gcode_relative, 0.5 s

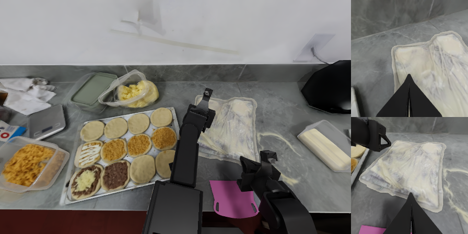R 477 -39 53, 83 7 -56, 8 -100 -1, 0. L 687 70 47, 71 -34 -62, -43 -90 0, 0. Camera 368 185 493, 54 1 -84, 0 -100 -1

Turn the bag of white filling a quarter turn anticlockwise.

T1 G91 G1 X3.3 Y-1.3 Z-6.0 A0.1 B-0.1 C0.0 S0.0
T2 G91 G1 X0.4 Y0.1 Z-6.8
